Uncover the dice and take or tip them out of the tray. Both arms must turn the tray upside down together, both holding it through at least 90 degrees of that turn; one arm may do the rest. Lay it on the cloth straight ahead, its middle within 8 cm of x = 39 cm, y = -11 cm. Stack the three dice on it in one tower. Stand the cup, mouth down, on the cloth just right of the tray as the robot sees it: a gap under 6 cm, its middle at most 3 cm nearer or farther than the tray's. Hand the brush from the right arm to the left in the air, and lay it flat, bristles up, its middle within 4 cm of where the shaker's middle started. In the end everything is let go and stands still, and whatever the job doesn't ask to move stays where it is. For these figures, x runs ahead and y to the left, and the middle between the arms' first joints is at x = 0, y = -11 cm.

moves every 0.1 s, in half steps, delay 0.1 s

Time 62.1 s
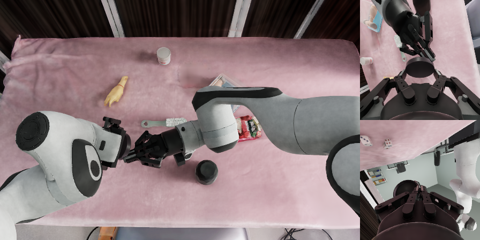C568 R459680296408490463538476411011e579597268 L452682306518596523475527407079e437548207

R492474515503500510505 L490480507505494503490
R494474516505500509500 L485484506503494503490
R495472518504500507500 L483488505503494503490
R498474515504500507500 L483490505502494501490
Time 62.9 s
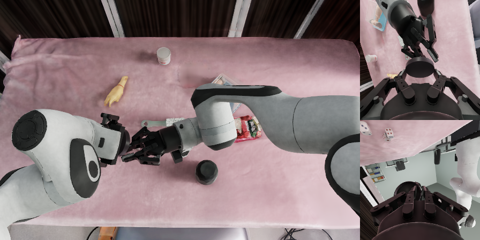C568 R458678298408487463539479410020e579598269 L451679307517595525478529407079e437547204

R527496501 L493498498
R551496504 L489488497
R577484507502502493540 L485484498
R596478508505502482540 L485478498
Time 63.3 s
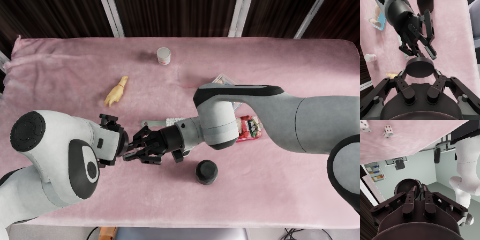C568 R460676299408485464539479410022e580597268 L450679307516595525478529407079e437547204

R602474502509500473540 L485474500
R604464491510498462540 L497480497499502502490
R597456483512496455540 L507488496499504504490
R592454478512496449533 L515496494498502507490
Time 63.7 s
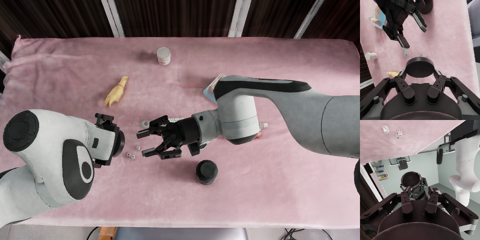C568 R473671304406490467534480408057e585589262 L448677307515596525477528407079e437547202

R591454476512496447523 L529504492499502511490
R594456473511496445514 L537510490498502515490
R595462475511498445500 L541512490501502516490
R601472475509500445500 L545516491501500518490
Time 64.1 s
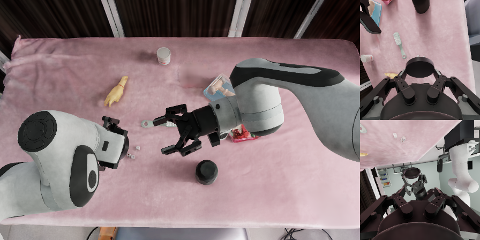C568 R484662305406509467531481407085e582572250 L452679304509597523474524407079e438547201

R607480476510502447500 L548520493502500520490
R607488476510502447500 L548522495501500518490
R612496477511504449500 L551526498501500518490
R615502480509504450500 L552528500501500516490
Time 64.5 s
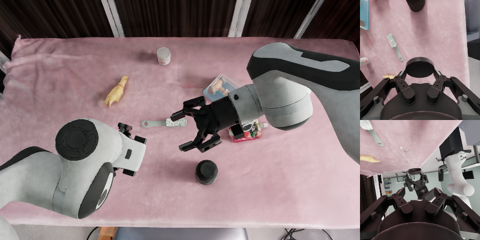C568 R497656306409529470526483405085e575560237 L458681301497597522470521407079e440547202

R617504479509504450500 L552530500499500517490
R617504481509504450500 L555528503497500518490
R618502483509506450500 L558526506495500518490
R618500483509506452500 L558526508495500518490
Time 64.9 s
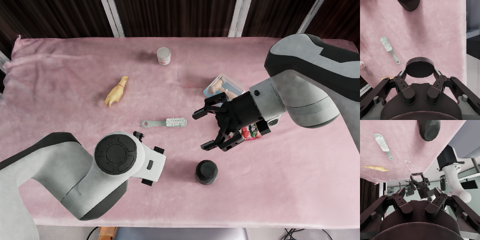C568 R511655306416547473522484404085e569554227 L464686297486596523467517407079e441548205

R618500483509506452500 L562526507495500518490
R618500483509506452500 L564530507495500518490
R617498486509508452500 L568530504495500518490
R617498488511508451500 L571532503495500518490
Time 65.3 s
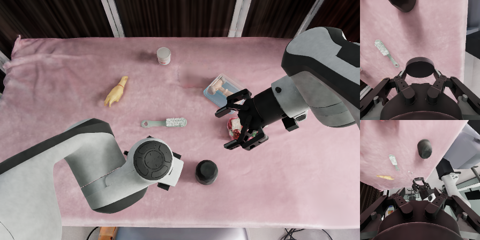C568 R526654307425562478518487402085e564550220 L469689295475594522465513407079e441549211

R620498489511510451500 L571532501495500518490
R618500491513510451500 L571532501495500518490
R621502493512510449500 L569536501493500519490
R621502493514510448500 L565540500493500521490
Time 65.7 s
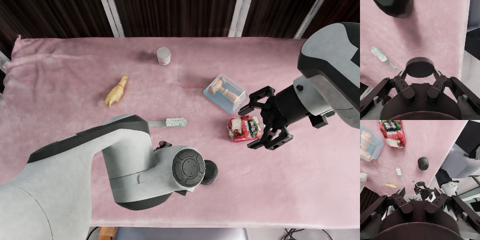C568 R539653307435574482515489402085e559548214 L475692293466592522463508407079e441551218

R619500495515510450500 L561544502493500521490
R619498495515510450500 L557554503494500514490
R615496494514510453500 L551560504494498510490
R607496495513510457500 L543562504493498506490
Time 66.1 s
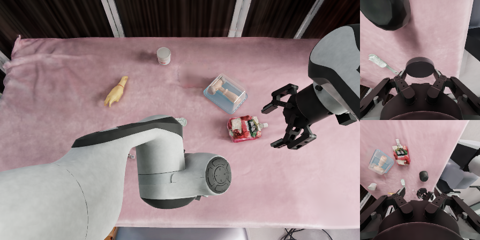C568 R556652308451587489511494401085e555547209 L482697291456587522461503408079e444556228

R590498493511510464500 L533554507493498506490
R577498493510510468500 L527554509495498504490
R565500494508508471500 L524550510
R559500494507508473500 L522546510
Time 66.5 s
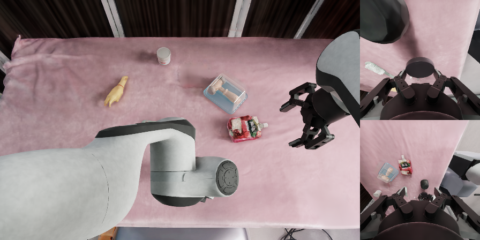C568 R566651308462592494509497400085e552547207 L485704291454586521461501408079e446561235

R552500494506508476500 L519542509
R548500493506508477500 L519538509
R541500492505508480500 L519530509
R535500492503508482500 L519528509
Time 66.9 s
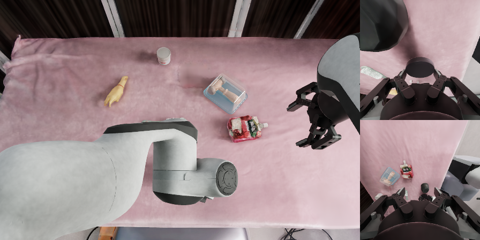C568 R570651308467594496508499400085e552547206 L485708291454586520461501408079e447564239

R531500491504508484500 L519528509
R527500492504506484500 L519528507
R527500492504506484500 L519528507
R527500492502506485500 L519524507
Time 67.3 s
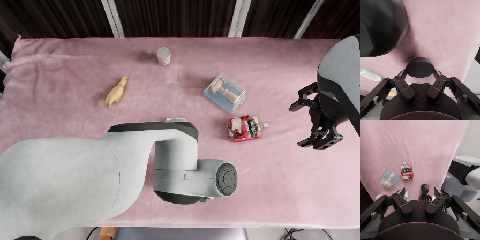C568 R571651308469595497507499400085e551547205 L485711291453586520461501408079e447565241

R521500492503506489500 L519518507
R513498494502504493500 L519514509
R505500496 L519512509
L517510508
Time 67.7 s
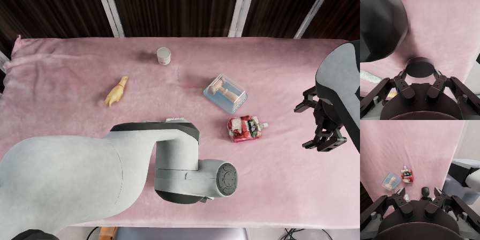C568 R574651307474596499505500400085e549547204 L486712291454586520462501408079e448567242

L509508504
L504506501
R497502503
R497500505
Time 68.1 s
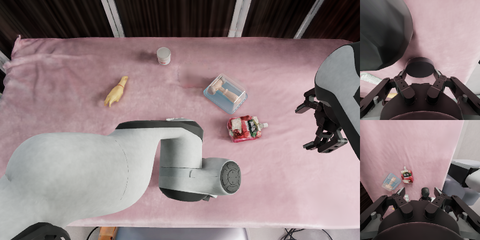C568 R574651307474597499505500400085e548547203 L488713292453586520462500408079e449568244

R497500505 L497502497
R497500505 L497502497
R497500505 L497502497
R497500505 L497502497
R499500504 L497502497
L497502497
L497502497
L497502497
L497502497
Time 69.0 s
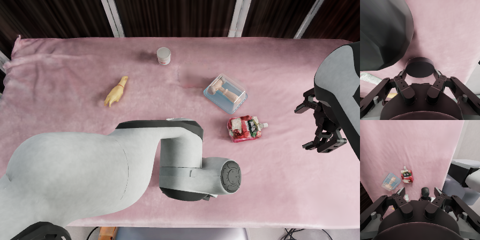C568 R574651307474597499505500400085e549547203 L488713292453586520462500408079e449568244

L497502497
L499502496
L499502496
L499502496
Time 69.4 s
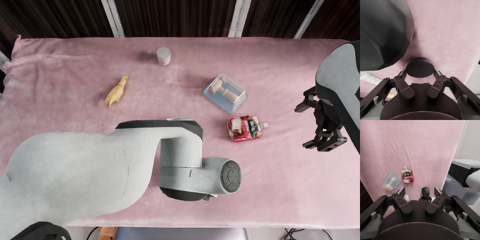C568 R574651307474596499505500400085e549547204 L488713292453586519462500407079e449568244

L499502496
L499502496498500499514
L499502496498500499506
L499502496498500499506
hold
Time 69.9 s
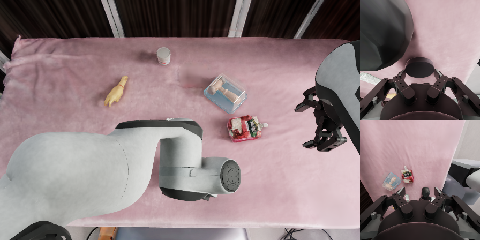C568 R574651307474596499505500400085e549547204 L487713292453586519463500407083e449568244

L505494503
L505490505
L505490505
L505490505
L505490505
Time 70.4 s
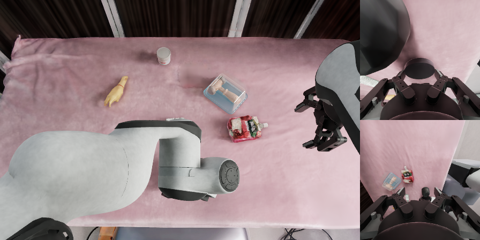C568 R574651307474597499505500400085e549547204 L487714291453586517463499407085e449569245

L505490505
L501490504
L496474499
L491460496
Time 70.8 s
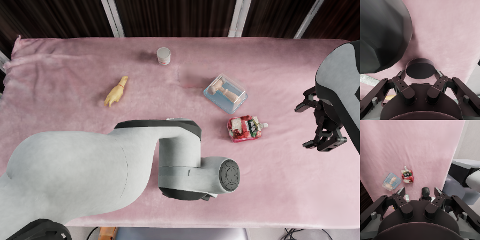C568 R574651307474597499505500400085e549547204 L488714292454587518462499407085e449568244

L486444496
L481434497
L469444500503488497500
L461458503504476491500
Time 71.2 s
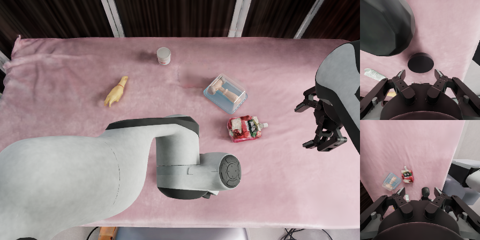C568 R574651307474597499505500400085e549547204 L488707292455588518463500407085e447564240

L450476508504464484500
L443488512503458481500
L440494515504454478500
L438498516504452476500
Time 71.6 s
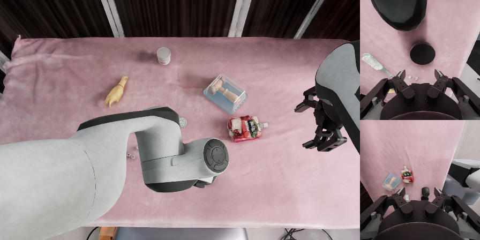C568 R574651307474596499505500400085e549547204 L483702294459590513475503403085e444561236

L442498514506452476500
L443498512506450476500
L445498511506450477500
L445498511506450477500
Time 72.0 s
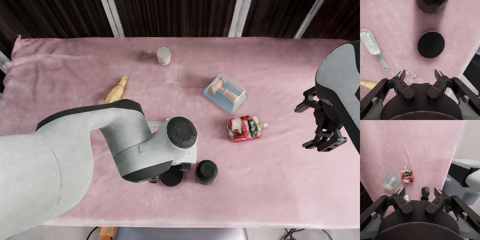C568 R574651307474596499505500400085e549547204 L474702299471595505501505400085e437558233

L448498513504450478500
L448498513504450478500
L448498513504450478460
L451498510503454481460
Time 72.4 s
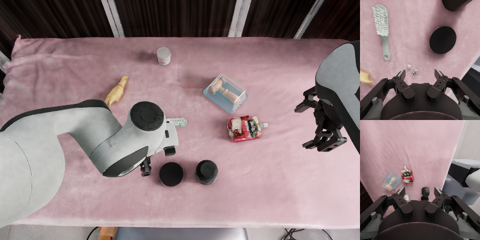C568 R574651307474596499505500400085e549547204 L466701303482598501526505403083e433557232

L462500505502464485460
L470500502501472487467
L477502500501476489476
L481502497501480489485
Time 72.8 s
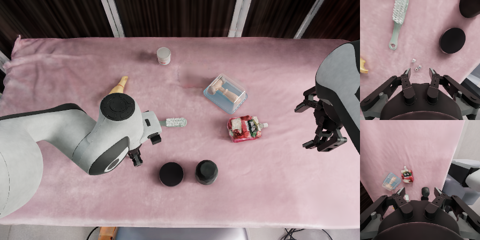C568 R574651307474596499505500400085e549547204 L460700306491600500542504410055e430557231

L481502497502482491494
L484504494500486492500
L484502494500486494500
L484502496498486492500
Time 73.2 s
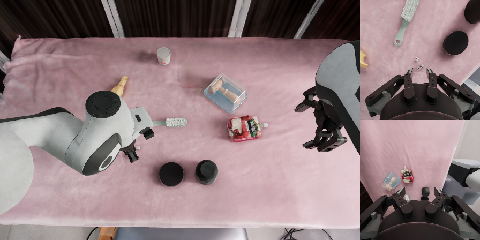C568 R574651307474596499505500400085e549547203 L457700307496600500551502414040e428556230

L486502496498486494500
L492504494499490496500
L497504490
L503504489
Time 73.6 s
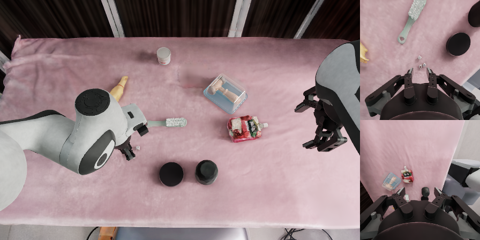C568 R574651307474596499505500400085e549547203 L454700308499600500557501418040e427556230

L505504488
L505504488
L505504488
L503504489
L502502493
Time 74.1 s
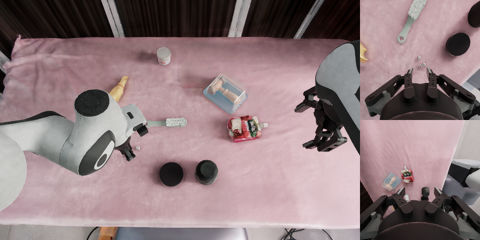C568 R574651307474596499505500400085e549547203 L454700308500600500558500418040e427556230

L501500496
hold
hold
hold
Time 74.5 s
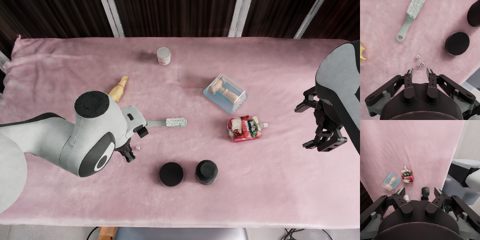C568 R574651307474596499505500400085e549547203 L454700307500600500558500418040e427556229

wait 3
L502502501500508500500
L503504503500518500500
L504504505500532500500
L504506507500546500500
L502508508500554500500
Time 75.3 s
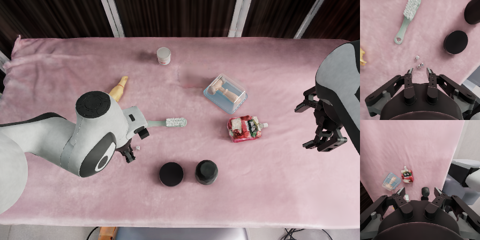C568 R574651307474596499505500400085e549547203 L455700307500600500551500414040e427556229

L501510510500558500500
L499512513500560500500
L498514515499560498500
L498518515498560499500
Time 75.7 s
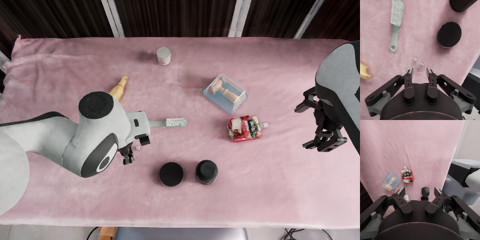C568 R574651307474596499505500400085e549547203 L457700307499600501527501404040e427556229

L499520517498560499500
L499520519498560499500
L502520522498560499500
L502518522498560499500
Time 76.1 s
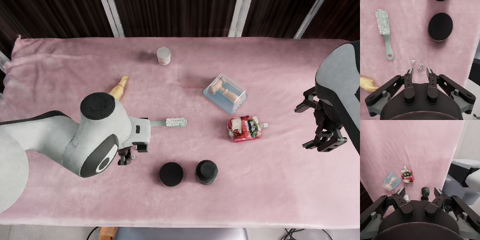C568 R574651307474596499505500400085e549547203 L457700307499600501499501400040e426557230

L500518523498560499500
L500518523498560499500
L498518523498560499500
L498518523498562499500
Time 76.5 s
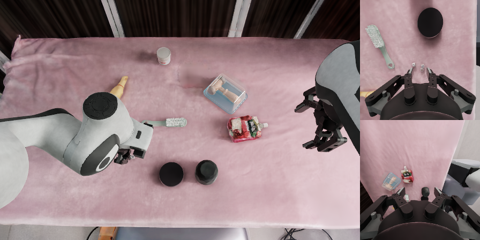C568 R574651307474596499505500400085e549547203 L458701308499600501475501403040e425558232

L498518523496562499500
L500518521496560499500
L500518521496560499500
L498518521496560501500
